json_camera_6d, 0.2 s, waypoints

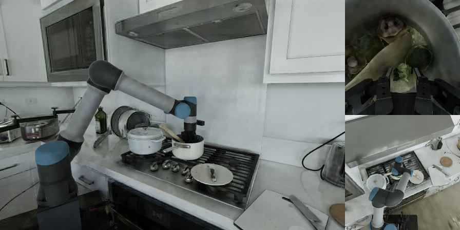R 105 193 1007, 0 98 17, 63 13 -76, 35. Camera 475, -1 -99 -17
{"arm": {"position": [0.105, 0.193, 1.007], "rotation": [0.776, -0.113, 0.620, 0.630, 0.132, -0.765], "gripper": 0.035}}

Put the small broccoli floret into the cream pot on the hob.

{"arm": {"position": [0.106, 0.191, 1.006], "rotation": [0.776, -0.114, 0.620, 0.630, 0.131, -0.765], "gripper": 0.040}}
